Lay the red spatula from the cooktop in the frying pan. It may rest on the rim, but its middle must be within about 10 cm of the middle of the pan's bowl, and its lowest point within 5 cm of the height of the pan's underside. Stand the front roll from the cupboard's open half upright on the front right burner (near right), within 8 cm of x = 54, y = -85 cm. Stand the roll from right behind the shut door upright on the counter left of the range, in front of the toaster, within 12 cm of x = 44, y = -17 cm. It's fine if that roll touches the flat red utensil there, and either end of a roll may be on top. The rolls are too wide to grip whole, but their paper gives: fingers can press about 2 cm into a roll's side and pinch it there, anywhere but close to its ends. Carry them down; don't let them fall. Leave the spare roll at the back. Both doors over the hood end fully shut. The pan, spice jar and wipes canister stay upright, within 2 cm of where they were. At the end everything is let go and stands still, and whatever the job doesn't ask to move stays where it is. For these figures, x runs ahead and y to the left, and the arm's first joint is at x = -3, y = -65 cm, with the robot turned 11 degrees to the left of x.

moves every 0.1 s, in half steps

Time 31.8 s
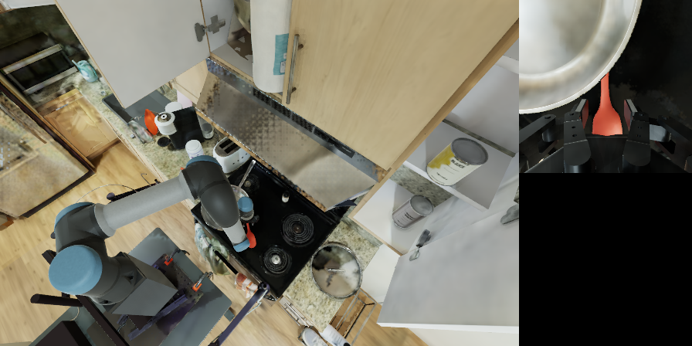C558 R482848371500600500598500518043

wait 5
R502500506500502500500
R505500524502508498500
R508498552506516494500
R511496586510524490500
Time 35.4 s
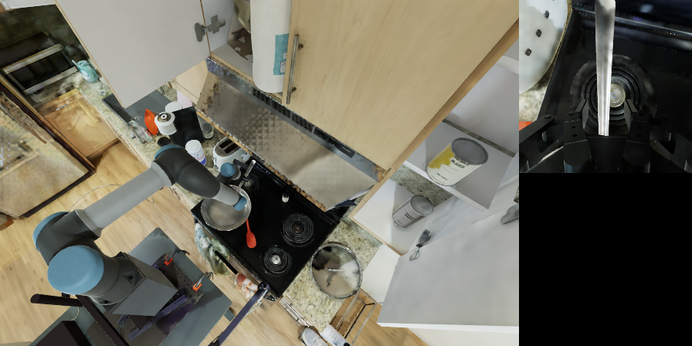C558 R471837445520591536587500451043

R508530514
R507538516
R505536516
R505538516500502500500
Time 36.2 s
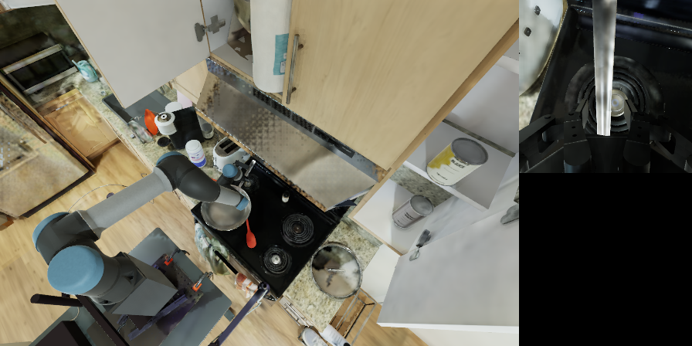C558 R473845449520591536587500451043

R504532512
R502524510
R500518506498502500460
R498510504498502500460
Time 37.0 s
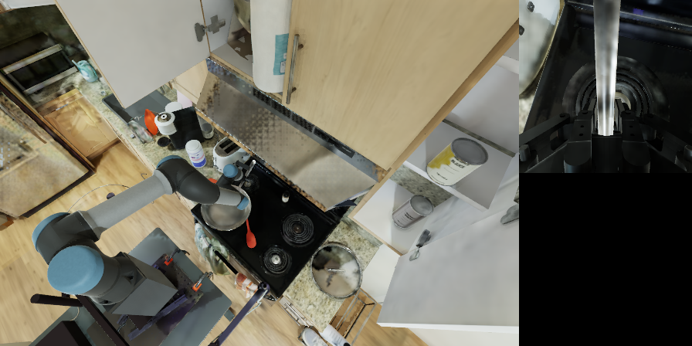C558 R473848450521591535587500450021

R498502500500500502479
R498502500500500502479
hold
hold
hold
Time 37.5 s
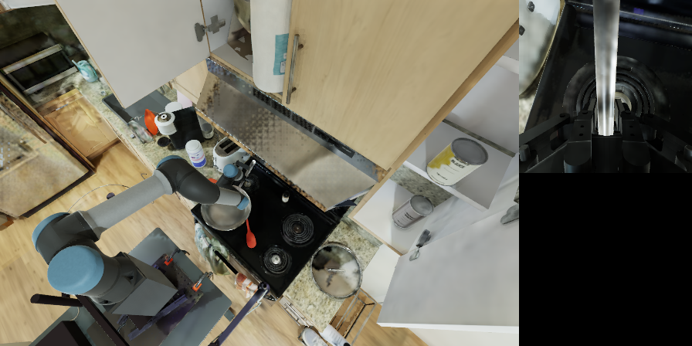C558 R473848450520591535587500450021

hold
R506500498500504500490
R512500496500506500490
R516500497500510500490
R518500495500510498490
R520500495500510498490
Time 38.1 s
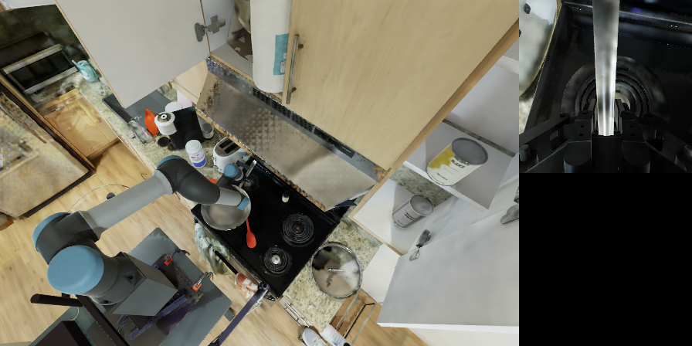C558 R474848450520591535585501448021

R520500495500510498490
R520498495500510498490
R520498497500510498490
R520498497500508500490
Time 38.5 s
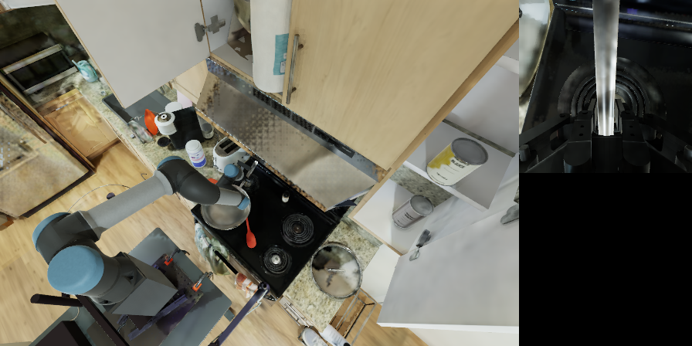C558 R476849450522591534583501444021

R520498497500508500490
R518498497500506500490
R516498497500506498490
R516498497
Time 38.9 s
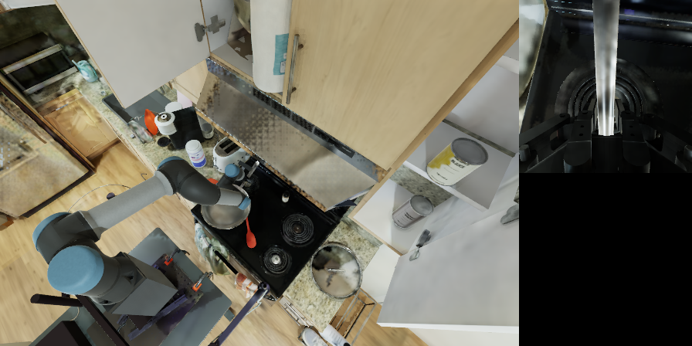C558 R477849450523591533582501442021

R516498497500506498490
R516496497
R516496497500506498490
R516496497498506498490
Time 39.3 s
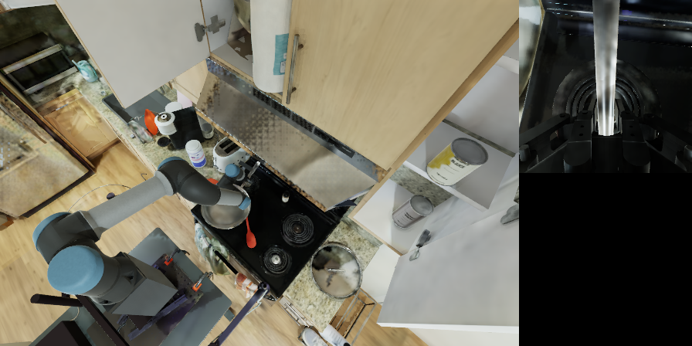C558 R478849449523591533581501441021

R516496497498506498490
R516498497500506498490
R516498499
R514498498500506498490
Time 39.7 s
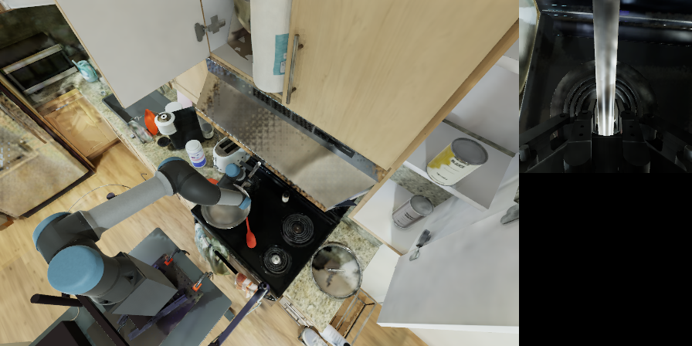C558 R479849449524592532579501439021

R512496498
R510496498
R510496498
R508496498
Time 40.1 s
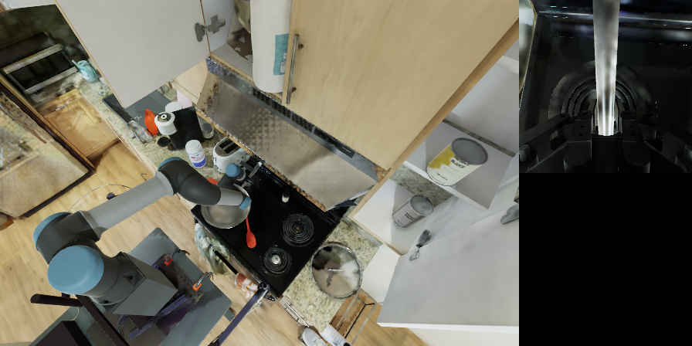C558 R480849449525591532578500438021

R508496500
R506496500
R506498500
R504498500
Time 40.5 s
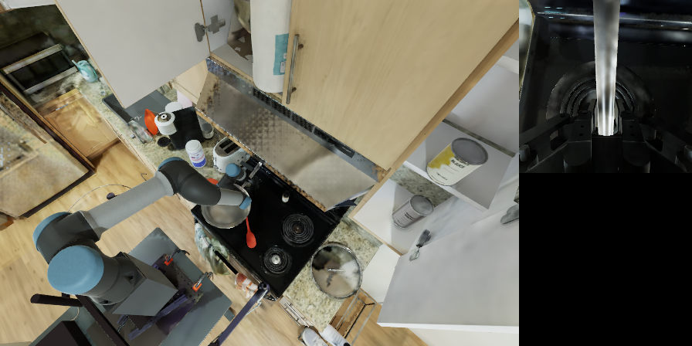C558 R480848449525591532578500437021

hold
hold
hold
hold
R498500502500498500515
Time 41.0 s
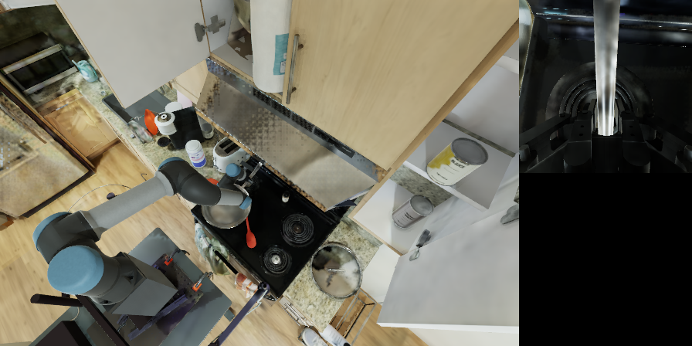C558 R481848449526591532578500437021

R498500502500498500515
R498500502500498500515
R498500500500500500515
R500500500500500500512
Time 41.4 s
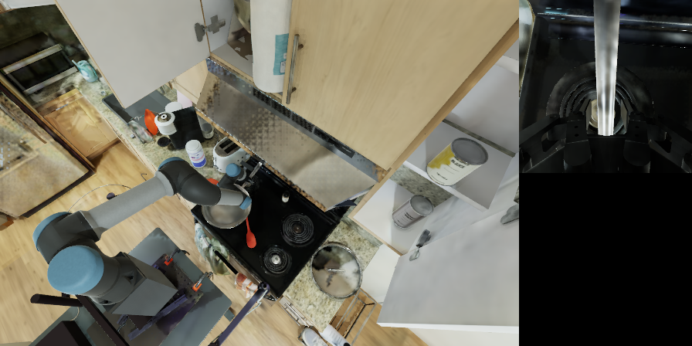C558 R481848449526591532578500438036

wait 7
R496488496
R492478492
R490466490
R490458488
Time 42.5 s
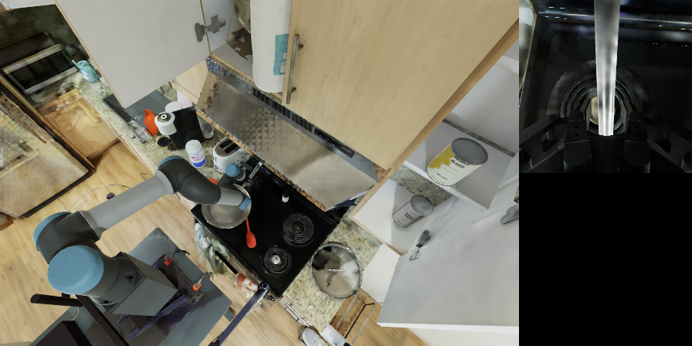C558 R480847448525591531578500438035

R492462492
R492458490
R492456490
R492454490
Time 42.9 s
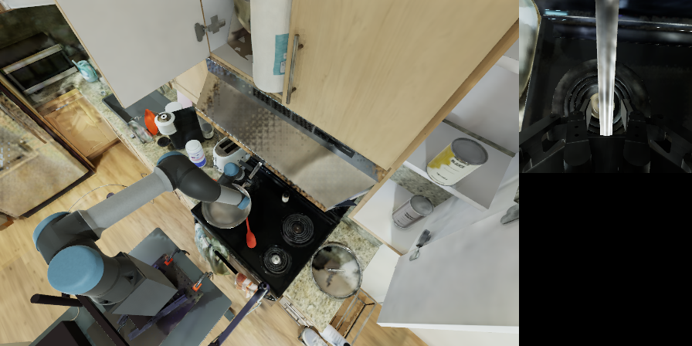C558 R478843446525592531578500438035

R490450488
R494458492
R496468494
R498478498
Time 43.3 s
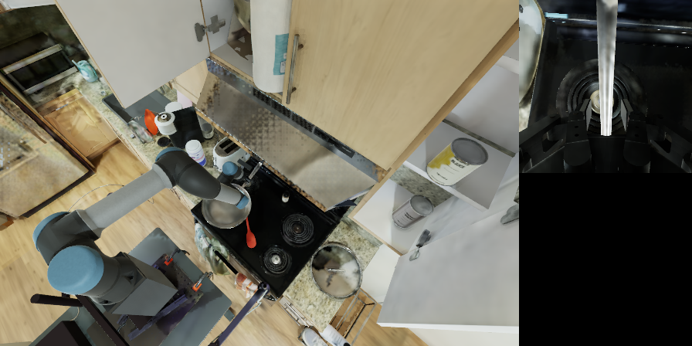C558 R477838445525592531578500438035

R500486500
R502490502
R502492502
R502494502
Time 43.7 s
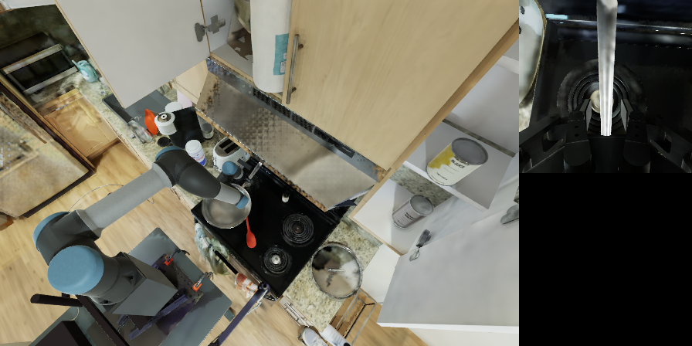C558 R477837445525591532578500438035

R502496502
hold
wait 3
R504498494500498500500
R517486479496492500500
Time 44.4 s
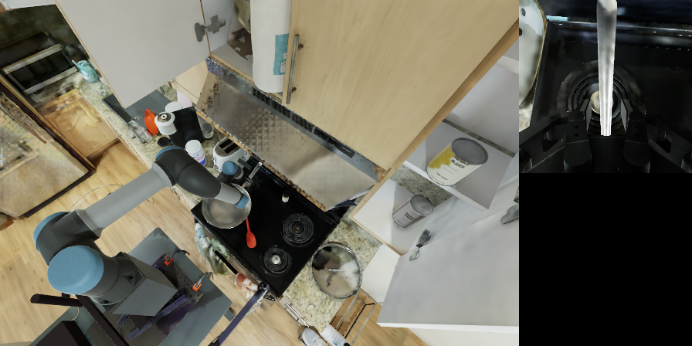C558 R477837445526591532578500438035

R533472453492484498500
R552452424486476496500
R565434394482466495500
R574418368480460493500
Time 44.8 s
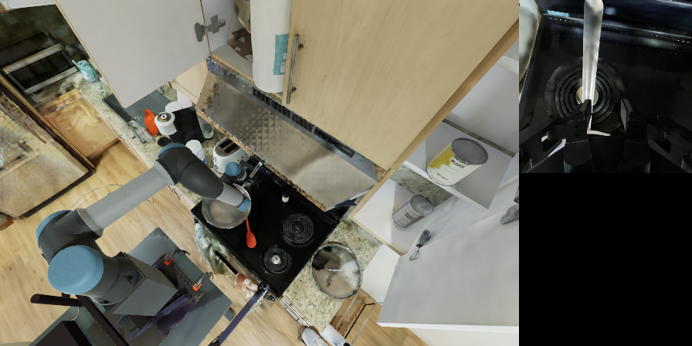C558 R483832437524592529584496445035

R573408348478454493500
R567402338478452495500
R555402336480452495500
R543408345482454497500
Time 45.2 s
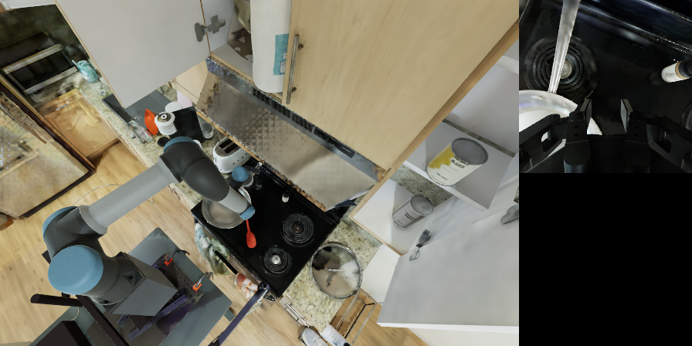C558 R492820419521594526592489463035

R528420367486460498500
R517438398490470498500
R508460432494480500500
R503476460496488500500
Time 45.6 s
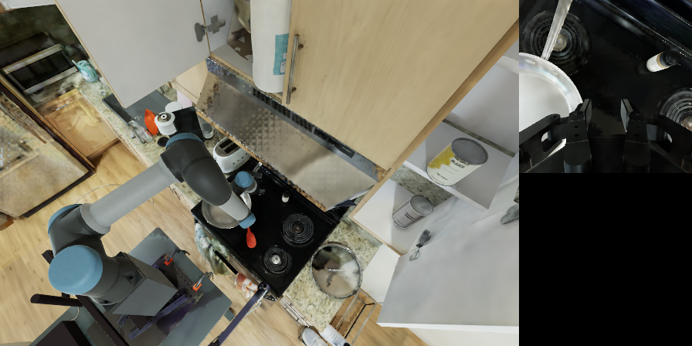C558 R494812405518595524596487477035

R501488480
R500494490
R498498496
hold
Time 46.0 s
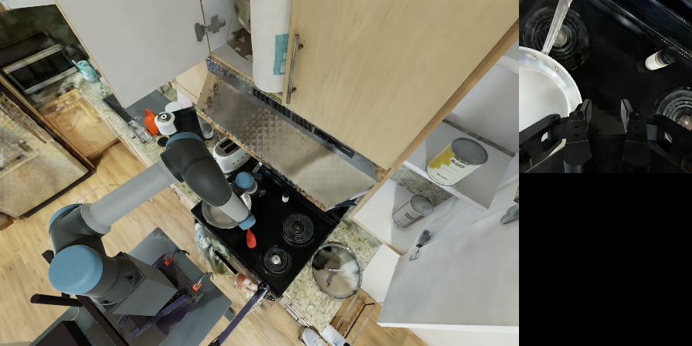C558 R495811404518596523597487479035

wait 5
R500510492
R497534468498492504500
R492570432496480506500
R483610393494468512500
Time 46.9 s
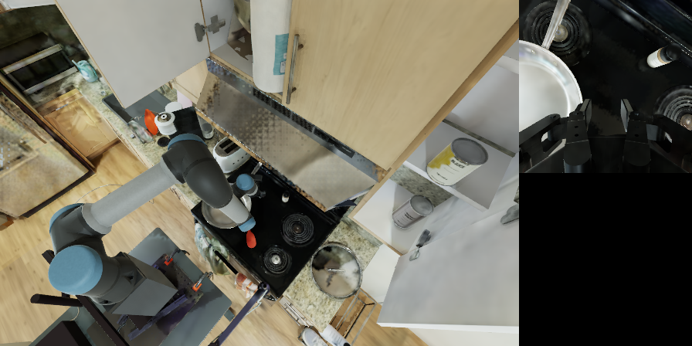C558 R495814400516596523598488482035

R470642359494458516500
R455662339495450518500
R441668332499448518500
R431658342501450518500
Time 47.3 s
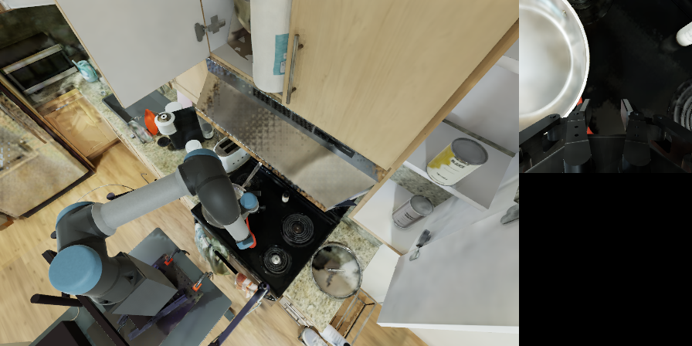C558 R492829385507597523600493499035

R430636362505456516500
R439604394506466512500
R456570431504478508500
R469544459502486504500
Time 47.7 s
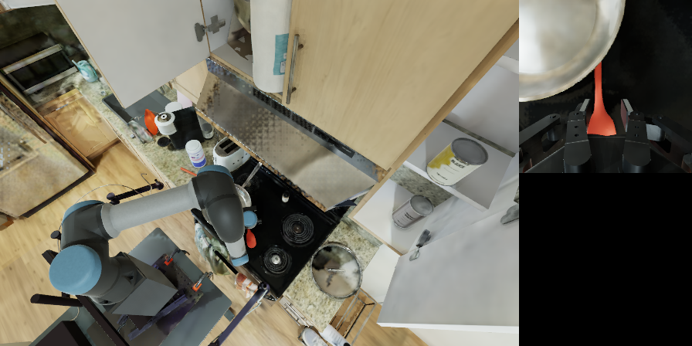C558 R484844369496597525599499517035

R481526477502492502500
R488516488
R490510494
R492508496
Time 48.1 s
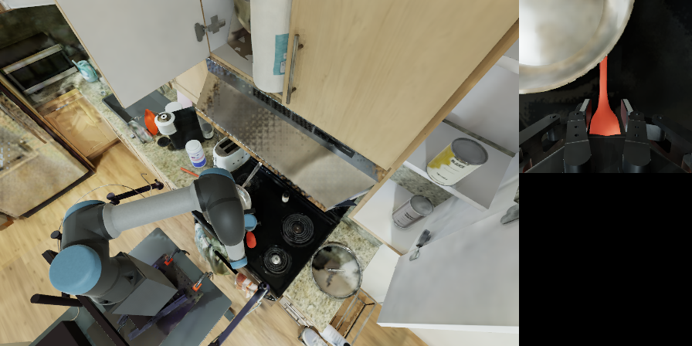C558 R483846368495597526598500519035

R494506496
R496504498
hold
hold
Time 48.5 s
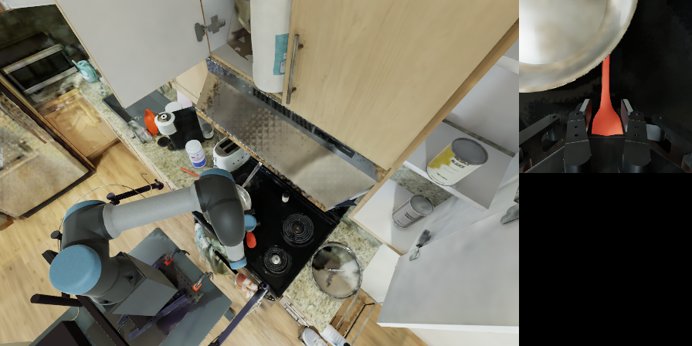C558 R482847367495596526598500519035

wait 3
R500510504
R500520506
R500530508
R500536510
R498536510500502500500
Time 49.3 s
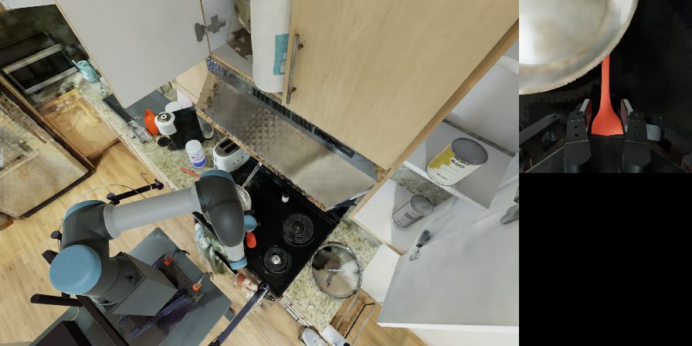C558 R482850368495596526598500519035

R498534510
R498530510
R498526508
R498524508
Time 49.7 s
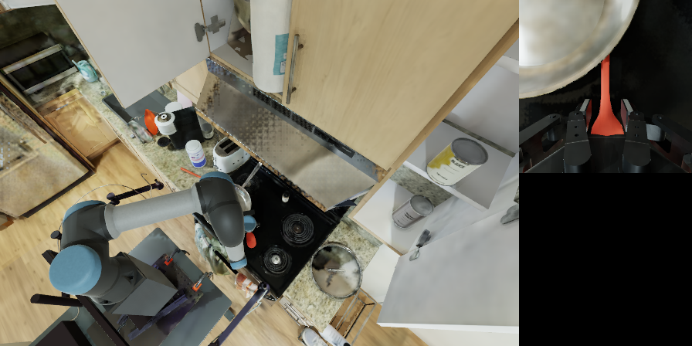C558 R482853369495596526598500518035

R498522508
R498522508
R498520508
R500518506
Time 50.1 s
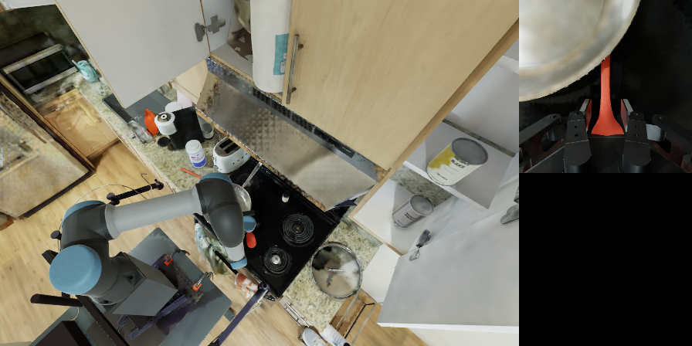C558 R482856369495596526598500518035

R500518506
R500516504
R500514504
R498512504
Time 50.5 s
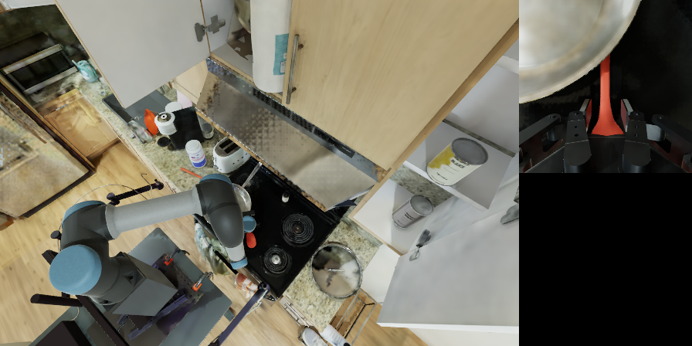C558 R482858370495596526598500518035

R498512504
R498510504
R498510504
R500510504
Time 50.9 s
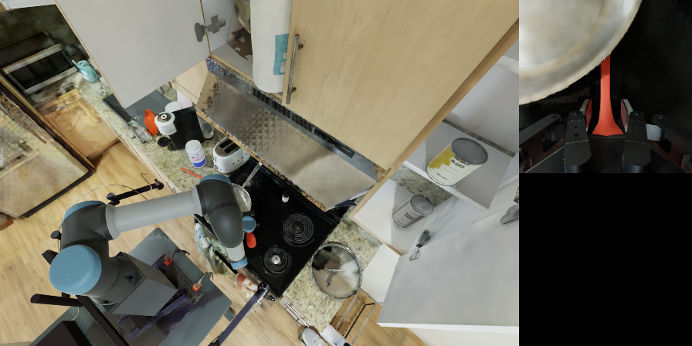C558 R482859370495596526598500518035

R500510504
R500510504
R500510504
R498510504
